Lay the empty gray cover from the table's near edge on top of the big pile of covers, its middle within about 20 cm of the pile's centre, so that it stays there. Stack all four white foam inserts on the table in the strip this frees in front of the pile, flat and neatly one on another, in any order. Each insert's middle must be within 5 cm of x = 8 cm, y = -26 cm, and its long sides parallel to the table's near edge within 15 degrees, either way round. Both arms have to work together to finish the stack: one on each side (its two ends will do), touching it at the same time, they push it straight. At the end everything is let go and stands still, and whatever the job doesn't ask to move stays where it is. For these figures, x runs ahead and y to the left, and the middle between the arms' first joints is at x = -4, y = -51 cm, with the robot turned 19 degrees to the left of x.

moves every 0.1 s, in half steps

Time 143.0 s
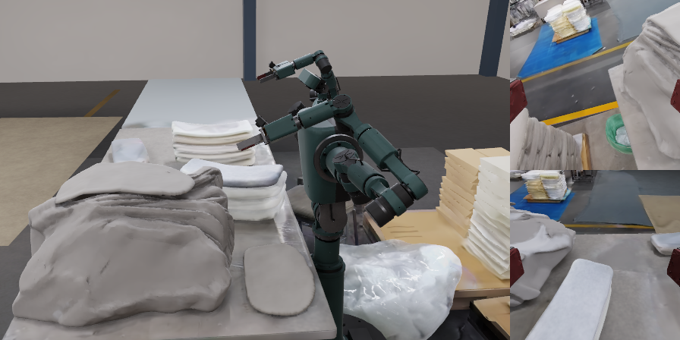C520 R506594801407536488489504599086e595621855 L490598555408538492504532595086e587610509

L498502500e500500500
L494514501500500496500e498498500
L490522501503498494500e496496502
L486536499503498490500e494494501
L482544498503498486500e492494501
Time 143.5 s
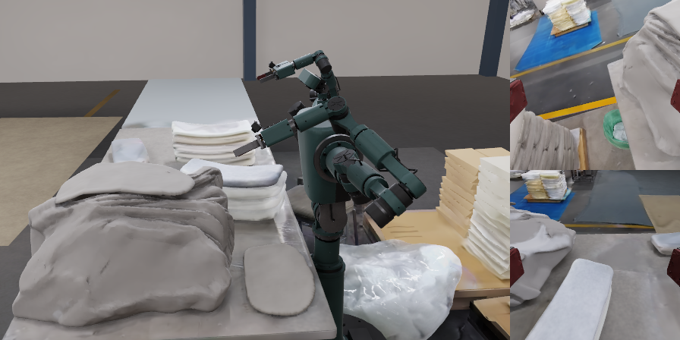C520 R506594801407536488489504599086e595621855 L488602555410542491504529596086e586609509

L478550500505496486500e488492503
L476564500506496482500e484492500
L476570498506496481500e482492502
L476580498506494479500e480490502
L478588500506494477500e476490502
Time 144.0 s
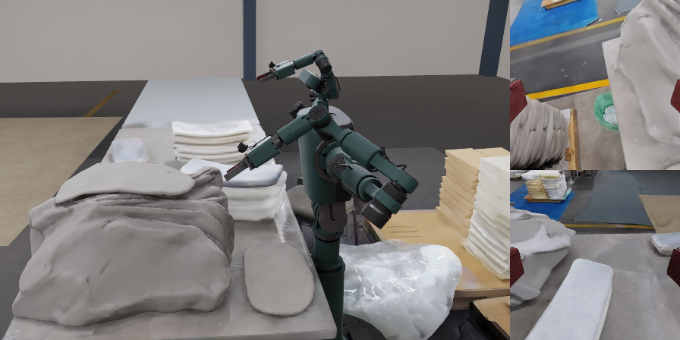C520 R506594801407536488489504599086e595621855 L481619554418557489502522598086e581608510

L480598502507494475500e474492501
L483604504507494475500e470492501
L489610505505494474500e468494503
L495614508505494472500e464496502
L501616510507494471500e462498502
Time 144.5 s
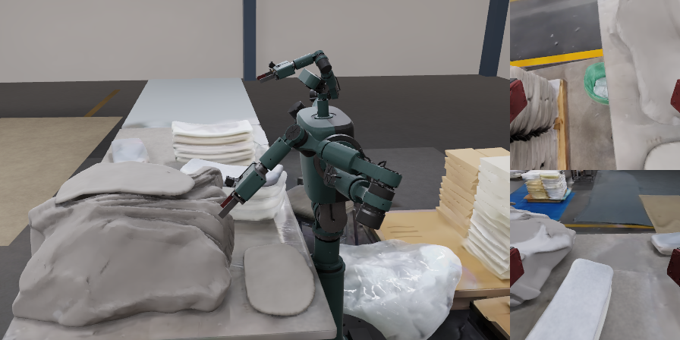C520 R506594801407536488489504599086e595621855 L477646554434574488499515599086e573607510

L509622513507496471500e460502502
L516624516505496470500e458506502
L524622519505496470500e453508503
L532622521507496471500e455514504
L538618524507496471500e455518504
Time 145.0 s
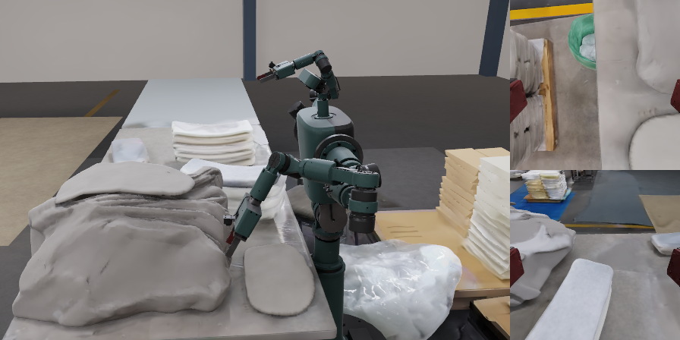C520 R506594801407536488489504599086e595621855 L482676558455589490496509600086e562609510

L546614527505498470500e455522504
L553612530505498470500e457524504
L559606530507498473500e462528502
L561596530507498475500e468530503
L563588531507500475500e468530503
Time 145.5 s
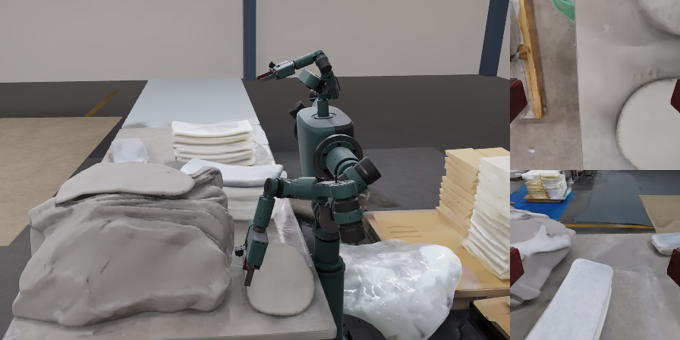C520 R506594801407536488489504599086e595621855 L495703565477597494493505600086e552616511

L565580531506500477500e472532503
L561570530506498479500e474532503
L559562528506500479500e478530504
L556552526506500482500e482528502
L550542523506500484500e486524503
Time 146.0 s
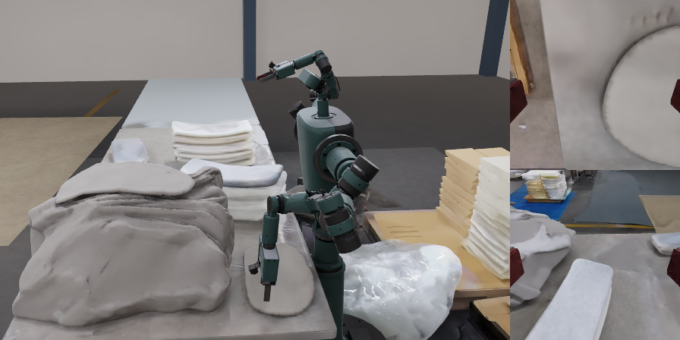C520 R506594801407536488489504599086e595621855 L509719571494600499492501600086e546623512

L540532518503500488500e488520503
L531524515503500490500e492516503
L521514510503502494500e494508501
L513506507e498502502
L508504505
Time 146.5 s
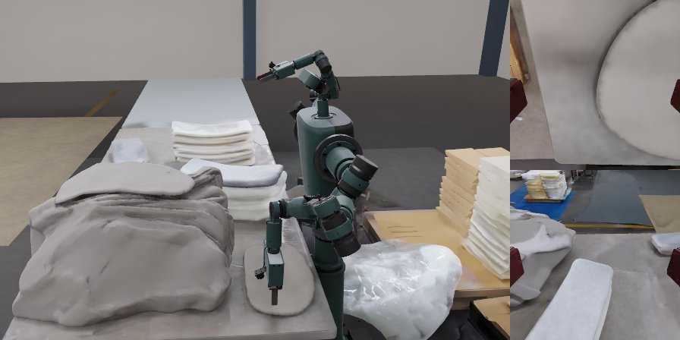C520 R506594801407536488489504599086e595621855 L513723573498600500491500600086e545626512

L506502505
L506502505
L506502505
L506502505
L504502502
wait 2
R496496500502502500500e502494498
R484488498508506503500e509474489
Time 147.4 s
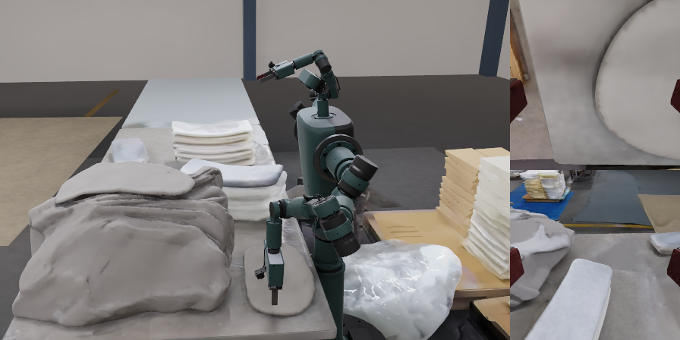C520 R505594801407535490490502599086e595618854 L514723574499600500491499600086e545626512

R468480497516508504500e518448478
R453472489525510507500e520422466
R438470474535510508500e515396451
R428474453546504505500e504376438
R417488427556496504500e488364424
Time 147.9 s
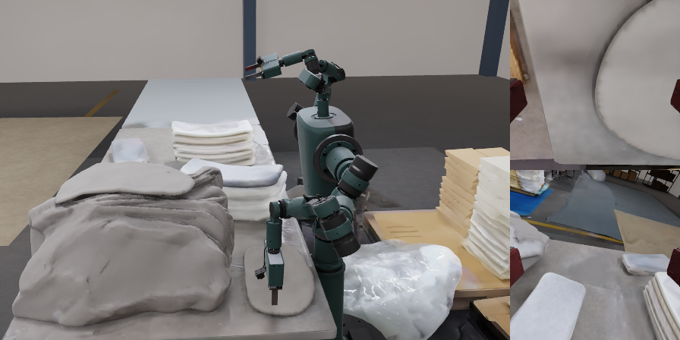C520 R489587793405530506496470595086e597593841 L514723574499600500491499600086e545626512

R410512400562486500500e467358410
R410546372565474493500e446362400
R421586349566462485500e425370390
R440628337565452476500e407388386
R470664340559446470500e395408387
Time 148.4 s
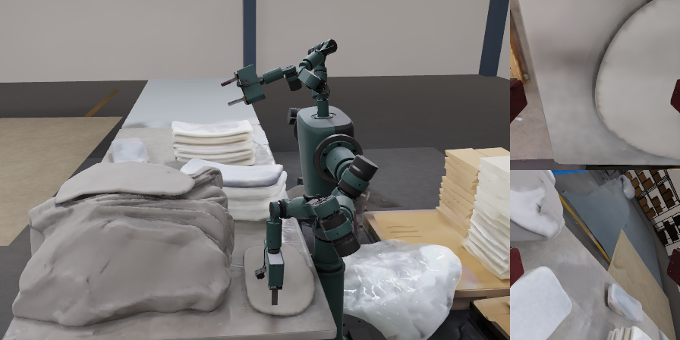C520 R469608754408539492463425554086e580560814 L514723574499600500491499600086e545626512

R505686354552444463500e391430388
R539692375546446460500e394450395
R562678404538450462500e405470406
R571652433530458465500e421484424
R563610458521470472500e441494444
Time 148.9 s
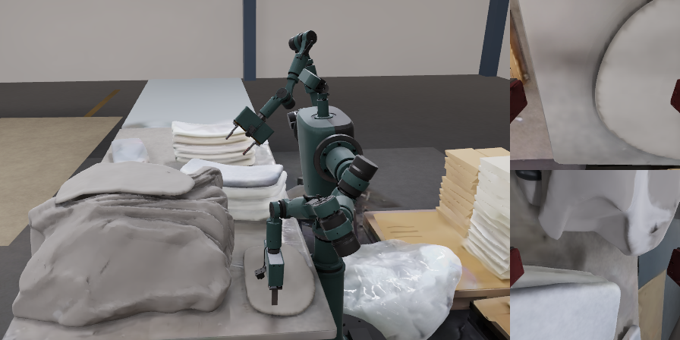C520 R482653727436573476425434501086e556549790 L514723574499600500491499600086e545626512

R540562478512482483500e467498469
R515522493503494494500e489500489
R502504500
hold
hold
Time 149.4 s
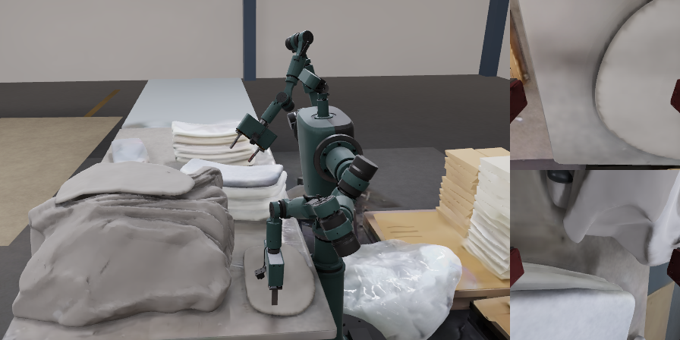C520 R485658725440576475422437495086e551549785 L514723574499600500491499600086e545626512

hold
R497504490502496498500e495500485
R488518463508482497500e476500457
R479540430516466498500e448506422
R483570406525450494500e427516390
R501602392533436487500e419534367
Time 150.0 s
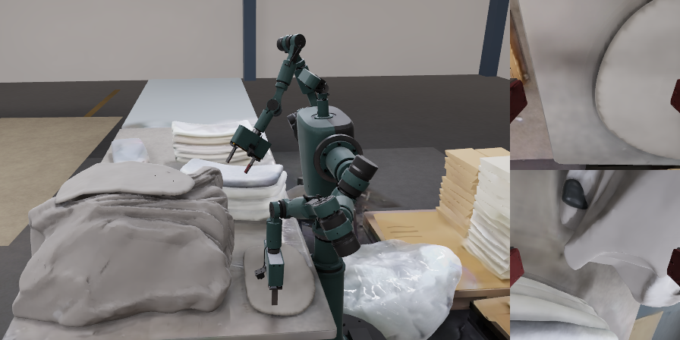C520 R482670708453583470427444462086e540553767 L514723574499600500491499600086e545626512

R529632392540424482500e418556355
R562654404542418478500e427576352
R592662425545414476500e442592359
R608654451545414476500e463600372
R611634471542420480500e483598390
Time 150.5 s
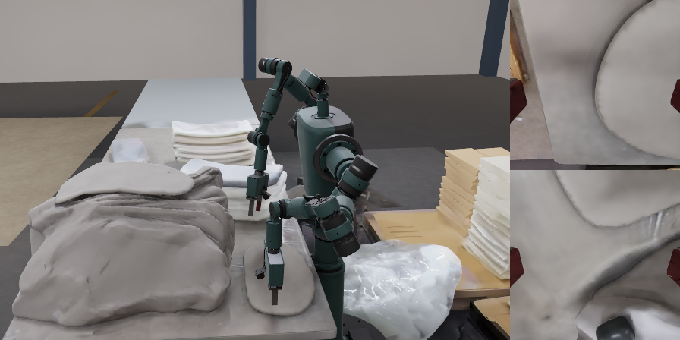C520 R502709687491598485475483405086e525573732 L514723574499600500491499600086e545626512

R600606488536432486500e499584413
R577574496525450488500e506564438
R545540496515470493500e507538467
R518516500506488499500e503514488
R504504500
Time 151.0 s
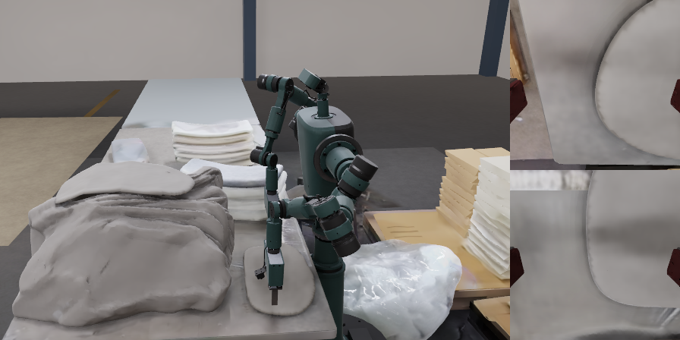C520 R516722686500600501507501400086e525585719 L514723574499600500491499600086e545626512

hold
hold
hold
R498510502500500500460 L510508501500500500460
R498520502500500500460 L518516504500498500460
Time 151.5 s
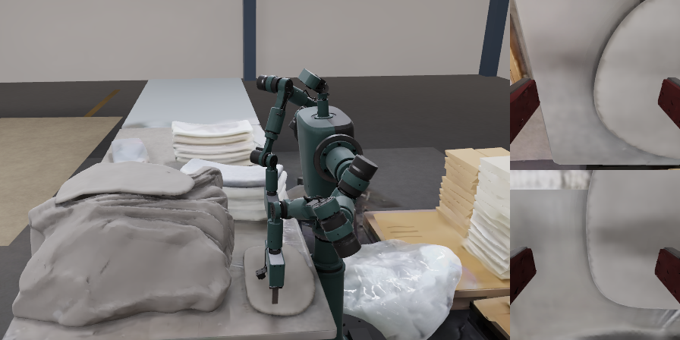C520 R516724686500600501507501400062e525587718 L515724575498600501492499600062e545627512

R498522502500500500474 L520520504500498498474
R498524504500498498492 L518520502500500500492
R498524504 L520520504
R500522502 L520520504
R500520502 L518520502500498498500
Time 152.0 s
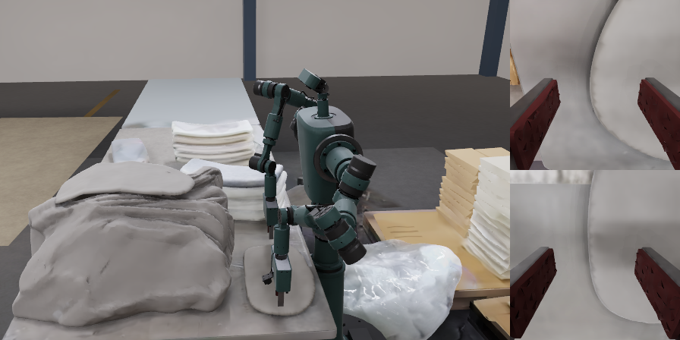C520 R515730687501600501507501400046e522591717 L520729576498600501491499600046e546632511

R498516502 L514514501
R500516500 L508514503
R500516500 L504518502
R500514500 L504518500
R500514500 L504516500e504518498
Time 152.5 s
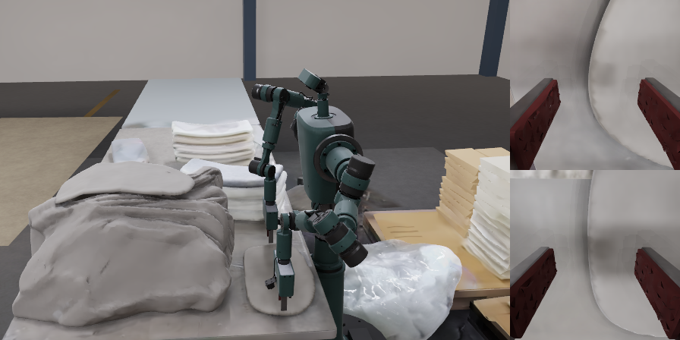C520 R515734687501600501507501400046e520595716 L522733576499600501490499600046e546635511

R500512500 L504514500e504518500
R500510500 L506514501
R500510500 L504512500
R500510500 L502510500
R500508500 L502508500
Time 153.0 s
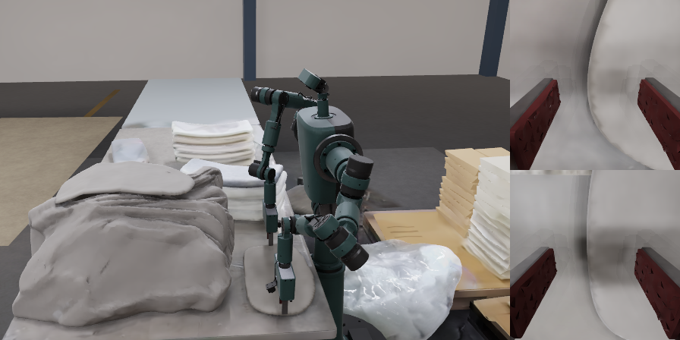C520 R515737687501600501507501400046e519597715 L522736576499600501490499600046e546638512

R500506500 L502508500
R500506500 L502508500
R500506500 L502506500
R500506500 L500506500
R500506500 L500506500
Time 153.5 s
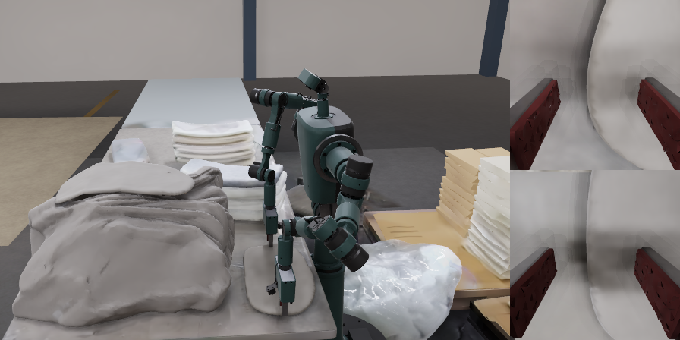C520 R515739687501600501507501400046e519599714 L523738576499600501490499600046e546639512

R500506500 L502506500
R500506500 L502506500
R500504500 L500506500
R500504500 L500506500
R500506500 L502506500
